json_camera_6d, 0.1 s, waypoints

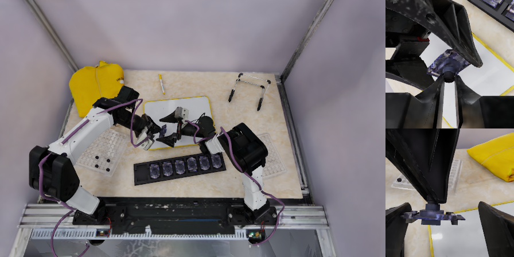R -135 3 884, -99 -13 -8, 8 -88 47, 87. L -144 6 858, 71 40 58, -61 77 21, 13. Camera 931, 2 -46 -89
{"right": {"position": [-0.135, 0.003, 0.884], "rotation": [0.132, -0.455, -0.881, 0.083, -0.880, 0.467], "gripper": 0.087}, "left": {"position": [-0.144, 0.006, 0.858], "rotation": [0.367, 0.500, -0.784, -0.605, 0.769, 0.207], "gripper": 0.013}}

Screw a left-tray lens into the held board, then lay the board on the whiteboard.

{"right": {"position": [-0.107, 0.010, 0.878], "rotation": [0.130, -0.456, -0.881, 0.079, -0.880, 0.468], "gripper": 0.087}, "left": {"position": [-0.154, -0.007, 0.850], "rotation": [0.408, 0.490, -0.770, -0.588, 0.786, 0.189], "gripper": 0.000}}
